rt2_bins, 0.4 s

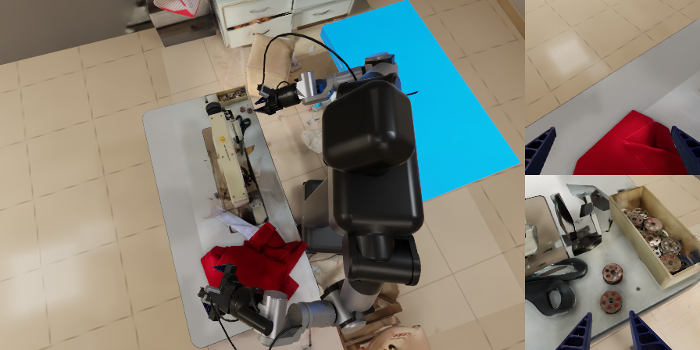R 327 -437 52, 82 -5 -57, -6 -100 0, 35. L 437 330 202, 78 -20 -59, -26 -97 -2, 103. Camera 260 203 1123, 2 -27 -96, -100 -5 0

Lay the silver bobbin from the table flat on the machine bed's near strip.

0 130 128 125 128 128 128 167 128 128 128 128 128 128 0
